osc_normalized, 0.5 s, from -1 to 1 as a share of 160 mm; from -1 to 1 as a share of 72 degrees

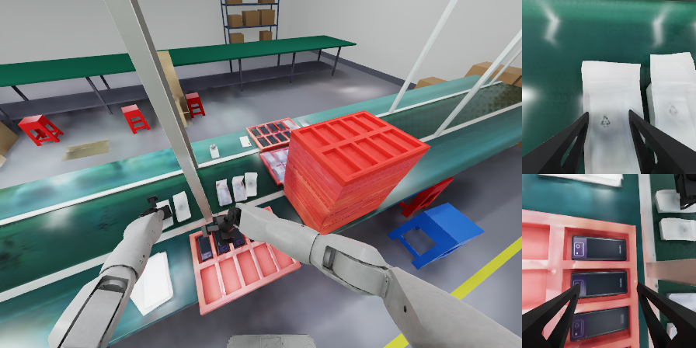R 524 261 85, -1 54 -84, 90 37 22, 86. L 673 605 21, 54 31 -78, 48 -87 -1, 59. Base. Camera 158 59 883, 69 0 -72, 0 -100 0

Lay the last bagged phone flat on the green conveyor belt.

[-0.114, -0.094, -0.164, -0.012, 0.012, -0.005, -0.92, 0.032, 0.011, -0.028, -0.001, -0.009, -0.001, -0.73, 0.000, 0.000, 0.000]
